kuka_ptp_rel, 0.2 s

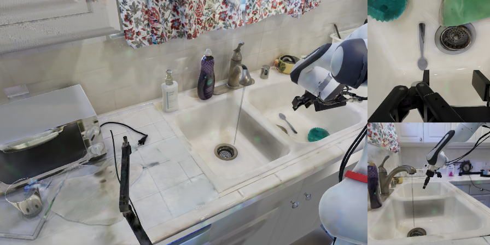R joints -10 38 -2 -102 32 160 -55, 727 -150 200, 39 8 -92, -27 96 -3, 60. Camera -280 407 957, 77 -1 -64, -1 -100 0

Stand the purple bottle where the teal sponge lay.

PTP_REL {A1 2.13, A2 -4.55, A3 -1.47, A4 -3.30, A5 -1.87, A6 -1.57, A7 2.47}
GRIP(63.0)
